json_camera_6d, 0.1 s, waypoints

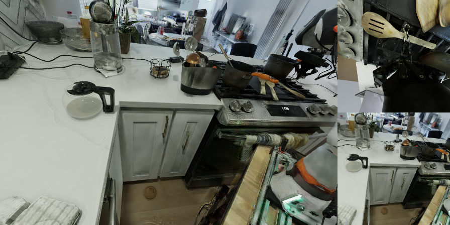R 857 -230 938, 4 68 73, -44 -65 62, 3. Camera 379, 15 -76 -63
{"arm": {"position": [0.857, -0.230, 0.938], "rotation": [-0.897, 0.349, -0.272, -0.441, -0.647, 0.622], "gripper": 0.003}}

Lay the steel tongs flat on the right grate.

{"arm": {"position": [0.852, -0.199, 0.963], "rotation": [-0.894, 0.357, -0.271, -0.446, -0.647, 0.619], "gripper": 0.000}}
